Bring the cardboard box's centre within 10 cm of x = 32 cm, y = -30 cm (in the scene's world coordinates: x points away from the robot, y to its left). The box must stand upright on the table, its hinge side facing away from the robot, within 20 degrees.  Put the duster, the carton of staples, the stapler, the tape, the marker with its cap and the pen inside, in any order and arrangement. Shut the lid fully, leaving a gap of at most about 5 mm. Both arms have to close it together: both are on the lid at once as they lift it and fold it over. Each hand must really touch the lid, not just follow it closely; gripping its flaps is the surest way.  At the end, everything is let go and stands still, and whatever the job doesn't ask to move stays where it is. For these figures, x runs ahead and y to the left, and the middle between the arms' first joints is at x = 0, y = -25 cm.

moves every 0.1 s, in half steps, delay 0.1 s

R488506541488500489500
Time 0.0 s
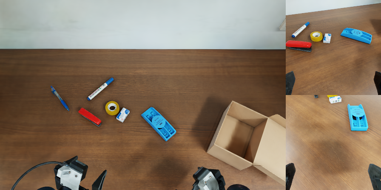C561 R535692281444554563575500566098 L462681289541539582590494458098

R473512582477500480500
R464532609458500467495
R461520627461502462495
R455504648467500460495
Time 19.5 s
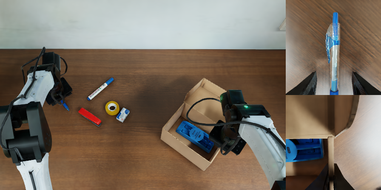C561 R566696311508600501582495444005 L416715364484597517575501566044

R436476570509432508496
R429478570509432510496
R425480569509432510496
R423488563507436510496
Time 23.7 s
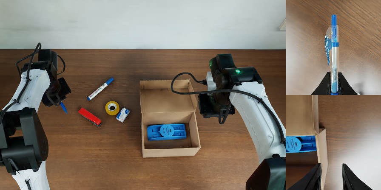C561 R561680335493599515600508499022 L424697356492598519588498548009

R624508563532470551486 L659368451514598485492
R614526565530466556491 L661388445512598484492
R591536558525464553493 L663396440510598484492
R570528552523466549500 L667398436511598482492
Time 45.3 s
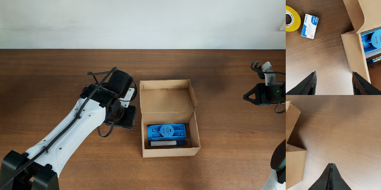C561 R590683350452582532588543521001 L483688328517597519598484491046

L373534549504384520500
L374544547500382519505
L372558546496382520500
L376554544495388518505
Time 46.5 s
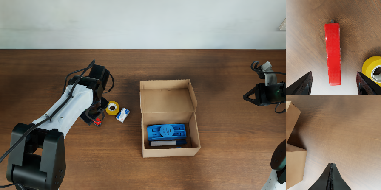C561 R590683350452582532588543521001 L453700340482597514560500580055

L487498506
L494500502
hold
hold
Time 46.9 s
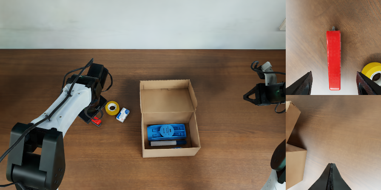C561 R590683350452582532588543521001 L452700341480597514559500581055

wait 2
L500526500500498500500
L500550500500494500500
L495566497498494501500
L490574488494496500500
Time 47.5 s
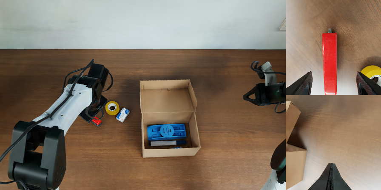C561 R590683350452582532588543521001 L452704342480597516557499582055

L488562489494498500500
L490550488494500500500
L496532487
L500522485
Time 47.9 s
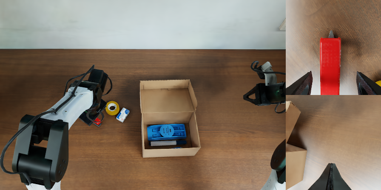C561 R590683350452582531588543521001 L450711343479597514556500583055

L500516485
L500516487
L500516487
L500516487
L501512489
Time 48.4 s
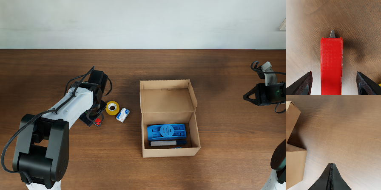C561 R590683350452582531588543521001 L450712342479597513556501583055

L502508493
L501504496
hold
hold
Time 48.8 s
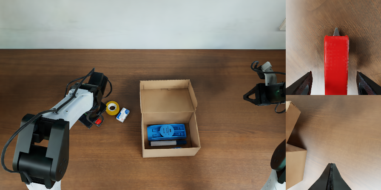C561 R590683350452582531588543521001 L450713341479597512556502583055

hold
hold
L502498501500500500460
L502498501500500500460
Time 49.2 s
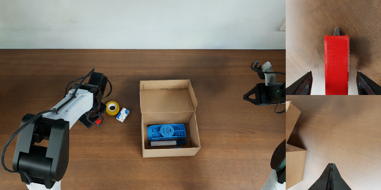C561 R590683350452582531588543521001 L450713341479597512557502582034

L502498501500500500466
L502498501500500500478
L502498501500500500478
L502498501500500500478
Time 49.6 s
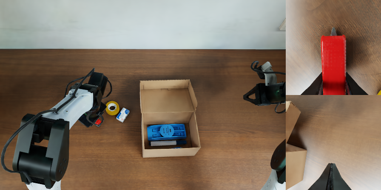C561 R590683350452582531588543521001 L450713341479597513557502582023

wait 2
L511454496502508499490
L519410492501516498490
L534372494505548494490
L549338510515578489490
L571332507516600485490
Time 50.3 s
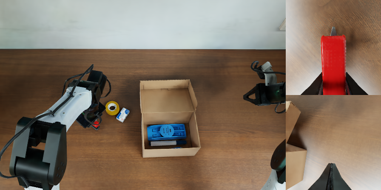C561 R590683350452582531588543521001 L451705337481598508565507576023

L582344496512612486490
L595366483507618488490
L606376476504620486490
L617386471504620486490
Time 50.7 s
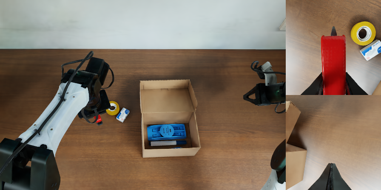C561 R590683350452582531588543521001 L461685335494599514594501533023

L622392469506620486490
L629404463506620486490
L633420462504620486490
L636448458498618488490
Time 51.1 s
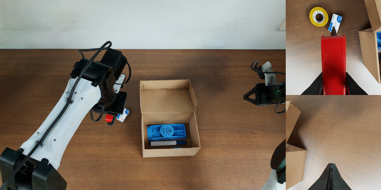C561 R590683350452582531588543521001 L479670329507599511597496475023

L637470456495618491490
L637488454500616492490
L637496454505616488490
L626518453505614488490
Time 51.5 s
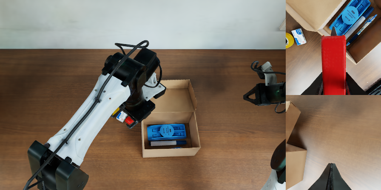C561 R590683350452582531588543521001 L500666323513599500566491425023

L618536455505612490490
L585560464496592499490
L561574473489574505490
L533548486492546502490
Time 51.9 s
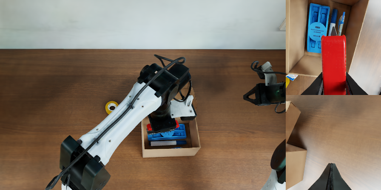C561 R590683350452582531588543521001 L518677316510599489516488402023

L519516492497526497490
L515486493502514493490
L515480493502508493490
L513482494502506493490
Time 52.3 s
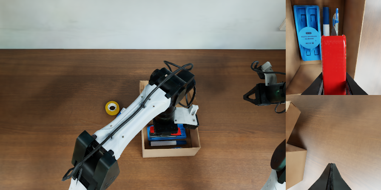C561 R590683350452582531588543521001 L518681316507599487508486401023

L512484492500506494490
L512488492500504494490
L510488493
L505492496
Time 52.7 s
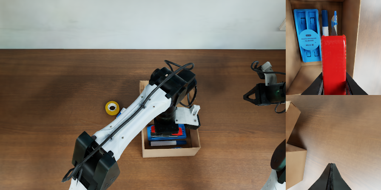C561 R590683350452582531588543521001 L520681315508599486505486401023

L501492498
L500492500
L498494501
L498494501
L498494499
L498494499
L498494499
L498494499
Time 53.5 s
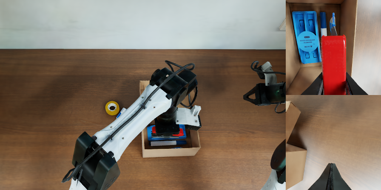C561 R590683350452582531588543521001 L520680315509599486505485401023

L498498499
hold
hold
hold
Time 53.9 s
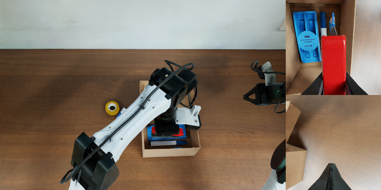C561 R590683350452582531588543521001 L520680315509599486505486401023

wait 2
L499526502495500506490
L499552502491500511490
L499584502491500511490
L499616502489500512490
L493626498489500512490
L491616497491500511490
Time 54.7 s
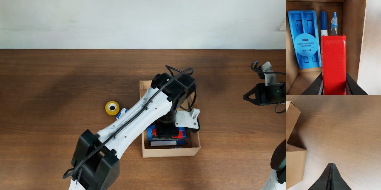C561 R590683350452582531588543521001 L520690315508598485505484401023

L491596497493500511490
L491580497492500509490
L491562499494500508490
L491550499494500508490
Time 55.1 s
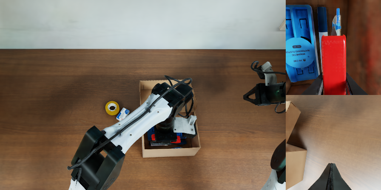C561 R590683350452582531588543521001 L520699315508598484505484401023

L491542499494500508490
L492538500494500508490
L492536500494500508490
L492536500494500508490
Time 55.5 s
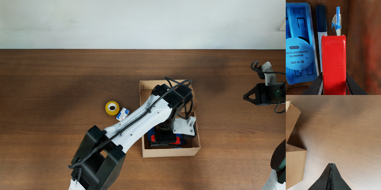C561 R590683350452582531588543521001 L520700315507598483505483402023

L494530502496500507490
L495518504
L497504505
L499498504
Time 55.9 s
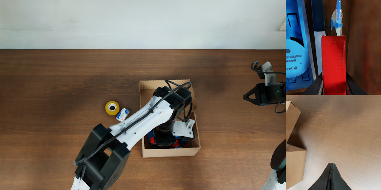C561 R590683350452582531588543521001 L519705314504598481506480402023

L501496504
L501496504
L501496504
L503496503
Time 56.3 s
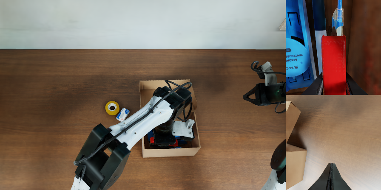C561 R590683350452582531588543521001 L519705314504598481506481402023

L503496503
L503498503
hold
hold
hold
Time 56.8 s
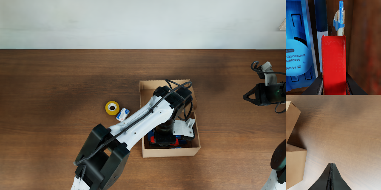C561 R590683350452582531588543521001 L520704315504598482506482402023

hold
L500502500500500500515
L499502498500500500515
L499500498498500501512
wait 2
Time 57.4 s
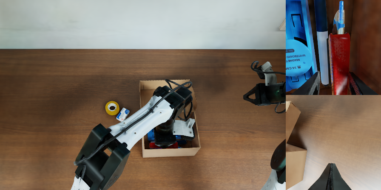C561 R590683350452582531588543521001 L520704315504598482505482402036

hold
L499460498
L499416498
L502376506510500491500
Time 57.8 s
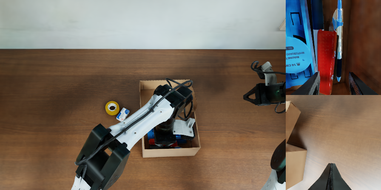C561 R590683350452582531588543521001 L519699314502598480506480402036

L504360511518500482500
L481360518523500478508
L468348533530500474508
L432368557532500475511
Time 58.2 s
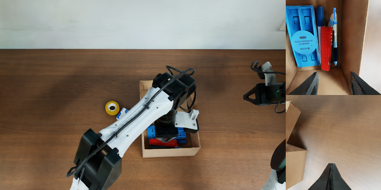C561 R590683350452582531588543521001 L518682317509599487504487401044

L403396574530498482508
L378444581521500494511
L373482583513504502508
L374516580504506507512
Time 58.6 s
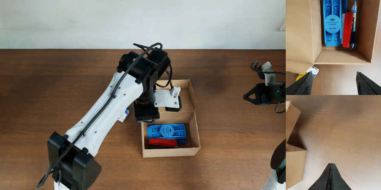C561 R590683350452582531588543521001 L501671330516599499507498400058

L380534579499508509509
L388562578496508507512
L393580573495508506508
L402590563497508505511
